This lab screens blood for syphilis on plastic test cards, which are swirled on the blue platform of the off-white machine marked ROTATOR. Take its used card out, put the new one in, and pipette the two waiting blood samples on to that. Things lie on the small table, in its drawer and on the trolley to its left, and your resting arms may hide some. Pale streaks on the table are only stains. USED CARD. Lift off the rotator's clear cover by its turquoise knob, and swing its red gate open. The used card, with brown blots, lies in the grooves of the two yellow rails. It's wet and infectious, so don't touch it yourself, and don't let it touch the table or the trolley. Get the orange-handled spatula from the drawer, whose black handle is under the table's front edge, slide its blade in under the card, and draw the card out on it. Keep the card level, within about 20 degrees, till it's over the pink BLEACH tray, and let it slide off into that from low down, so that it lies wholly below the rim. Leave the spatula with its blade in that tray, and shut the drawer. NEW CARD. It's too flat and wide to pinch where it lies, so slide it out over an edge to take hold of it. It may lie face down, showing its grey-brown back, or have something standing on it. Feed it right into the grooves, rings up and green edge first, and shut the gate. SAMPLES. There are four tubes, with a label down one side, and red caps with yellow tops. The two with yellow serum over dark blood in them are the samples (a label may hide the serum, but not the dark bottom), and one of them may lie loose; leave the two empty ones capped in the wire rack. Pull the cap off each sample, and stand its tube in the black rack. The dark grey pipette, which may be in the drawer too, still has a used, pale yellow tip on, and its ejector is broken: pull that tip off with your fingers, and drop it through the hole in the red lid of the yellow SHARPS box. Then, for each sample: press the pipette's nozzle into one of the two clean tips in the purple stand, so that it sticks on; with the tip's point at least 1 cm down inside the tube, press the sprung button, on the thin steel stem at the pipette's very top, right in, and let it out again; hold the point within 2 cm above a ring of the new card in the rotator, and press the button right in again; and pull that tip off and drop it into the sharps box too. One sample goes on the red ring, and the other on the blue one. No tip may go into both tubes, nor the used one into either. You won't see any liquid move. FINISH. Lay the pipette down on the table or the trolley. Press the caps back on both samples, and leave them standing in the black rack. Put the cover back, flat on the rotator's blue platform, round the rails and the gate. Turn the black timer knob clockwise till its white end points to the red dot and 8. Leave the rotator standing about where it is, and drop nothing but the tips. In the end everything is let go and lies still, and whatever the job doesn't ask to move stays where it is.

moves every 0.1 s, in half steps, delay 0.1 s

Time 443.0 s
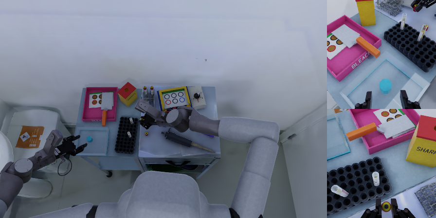C567 R469764349435571526538501592015e584689305 L405761321559557558570500428047e373666223

R460430498502480500490
R475468501502488500490e485496505
R489498506e493512503
R494516499
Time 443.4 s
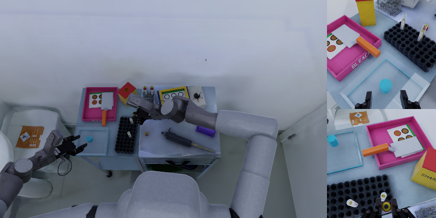C567 R463753348432570520527500596015e580684306 L405761321559557558570500428047e373666223

R494514499
R494514501
R496516501
R498510500
